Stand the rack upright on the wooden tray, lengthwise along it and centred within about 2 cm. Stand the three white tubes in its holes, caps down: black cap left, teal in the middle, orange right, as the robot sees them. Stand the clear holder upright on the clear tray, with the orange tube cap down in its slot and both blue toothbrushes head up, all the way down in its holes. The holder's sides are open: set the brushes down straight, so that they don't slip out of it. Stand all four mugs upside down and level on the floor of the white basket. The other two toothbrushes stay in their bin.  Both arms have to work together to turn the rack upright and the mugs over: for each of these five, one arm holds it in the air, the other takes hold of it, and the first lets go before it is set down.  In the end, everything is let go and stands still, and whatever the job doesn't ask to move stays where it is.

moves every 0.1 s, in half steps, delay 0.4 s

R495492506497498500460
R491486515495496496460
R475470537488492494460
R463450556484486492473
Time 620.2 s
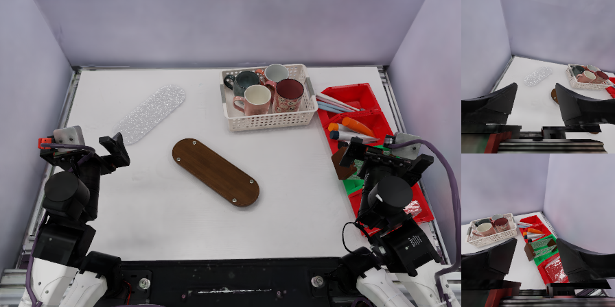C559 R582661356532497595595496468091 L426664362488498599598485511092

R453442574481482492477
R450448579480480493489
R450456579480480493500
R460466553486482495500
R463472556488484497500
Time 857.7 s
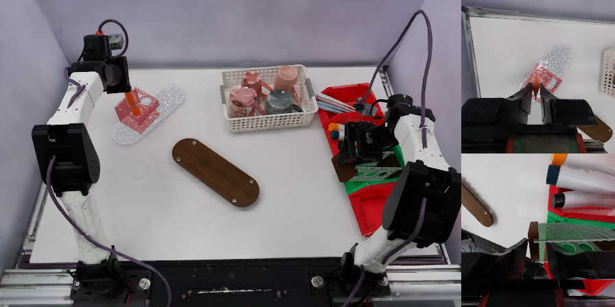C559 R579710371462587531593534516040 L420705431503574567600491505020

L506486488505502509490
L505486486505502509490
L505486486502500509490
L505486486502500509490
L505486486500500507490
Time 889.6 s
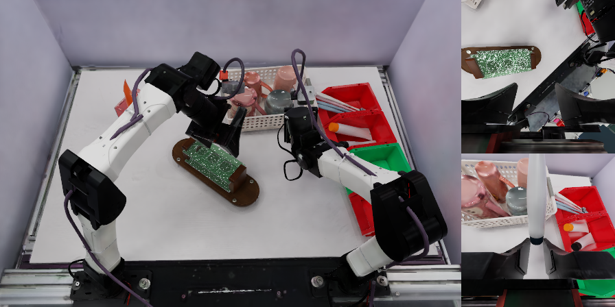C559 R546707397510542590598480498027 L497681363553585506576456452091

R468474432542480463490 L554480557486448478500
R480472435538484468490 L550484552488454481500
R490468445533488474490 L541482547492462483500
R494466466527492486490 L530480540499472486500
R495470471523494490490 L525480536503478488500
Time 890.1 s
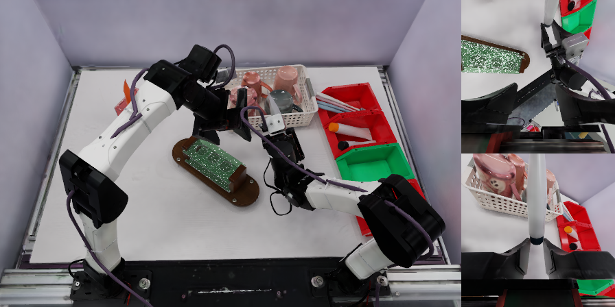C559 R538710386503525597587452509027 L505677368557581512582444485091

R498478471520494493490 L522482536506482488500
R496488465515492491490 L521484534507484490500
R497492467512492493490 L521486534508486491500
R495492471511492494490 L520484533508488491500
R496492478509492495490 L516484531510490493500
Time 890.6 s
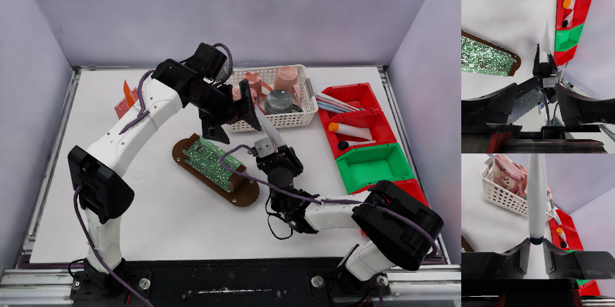C559 R538707379502511599580440505027 L510676371559579514580440504091

R496494478509492495490 L514486532512490493500
R496496478509492495490 L513486530512492493500
R496498475508492497490 L513486530512492493500
R494500479506492498490 L511488527511494494500
R493502485503492498490 L511488527512494496500
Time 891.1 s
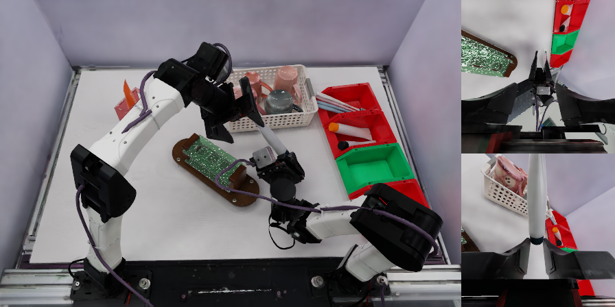C559 R538707375501507600576435504027 L512676372560579515578439510091

R494502489503492500490 L510490525512496496500
R493502490503492500490 L508488524514496495500
R493504490503490500490 L507490522513496497500
R491504492503490500490 L503492518510496497500
R492504493502492499490 L500496510507498500500
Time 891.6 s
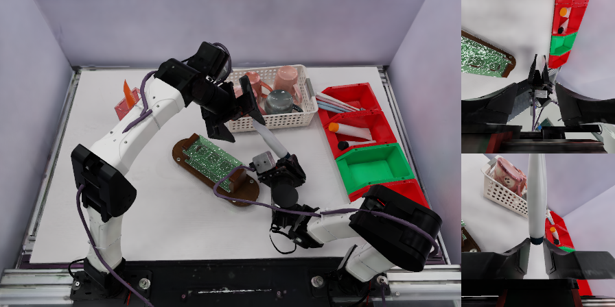C559 R539706372501504600575434502027 L513675373561578516577438512091

R489500499500492500490 L498498504
R490502500500494500490
R493504500 L496500495
R494504499 L496500495
R497504500 L498500494
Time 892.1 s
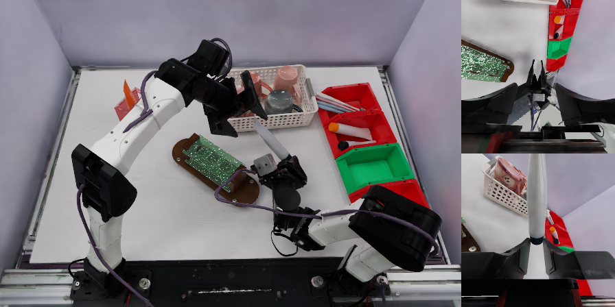C559 R539706371500503600575434502027 L514674376562576521576435510091

R500504500 L498500494
R500506500 L498500494
R503504500 L498498494
R503504500 L498496494
R503504500 L498494497
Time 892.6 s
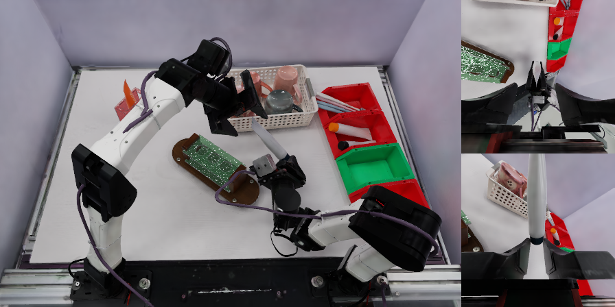C559 R538705371498503600575434503027 L514675376561576521576436510091

R503504500 L498494497
R503504500 L498494497
L498494497
L498494497
L499494498
L499494498
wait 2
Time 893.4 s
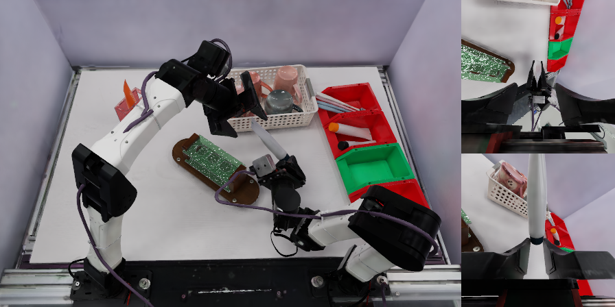C559 R538706371498503600575434504027 L514675376561576521576436510091

hold
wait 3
L501498502500500500460
L501500502500500500460
L501498502500500500460
L501498502500500500488
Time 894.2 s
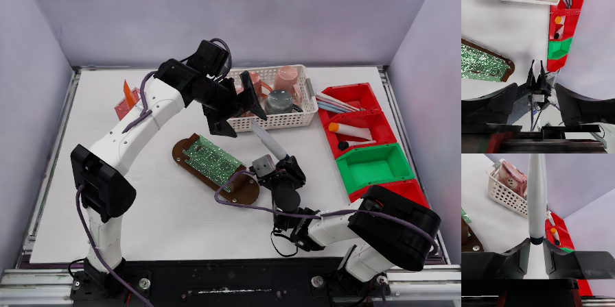C559 R538706371498503600575434504027 L514675376561576521576436510091

L501498502500500500492
hold
L501504502
L501506502
L501506502
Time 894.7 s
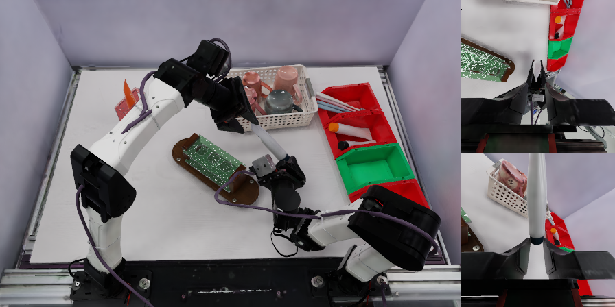C559 R538706371498503600575434504027 L514674376561576521576436510042

L501506502
L504508499500498500500
L506510498501494502500
L514518499504490502500
L520526500505488504500
L524526505508486501500
L524518512510486500500
L521514517512486499500
L513502517510488497500
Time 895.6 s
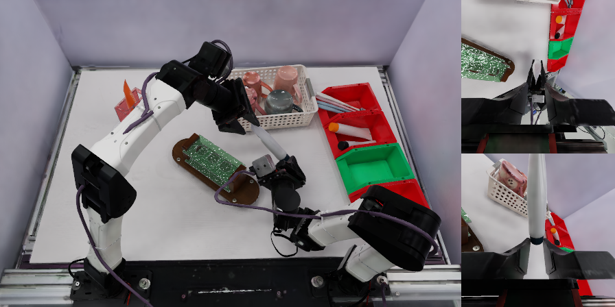C559 R538706371498503600575434504027 L515677374559578521577438512042

L512506516508490497500
L509506515506492498500
L511508514506494498500
L513514513504494499500
L510514510504494499500
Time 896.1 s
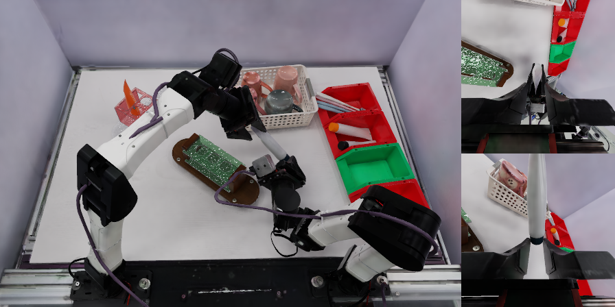C559 R538706371498503600575434504027 L519681375558578525577438513042

L510520510
L509524511
L506520511
L506516511
L503518508
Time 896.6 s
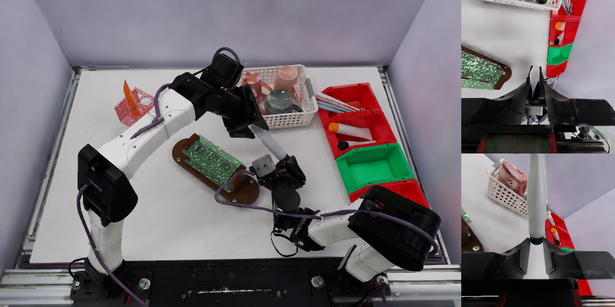C559 R538706371498503600575434504027 L521681376559576528576437513042

L503518508
L503518508
L502518506
L502516506
L501510504
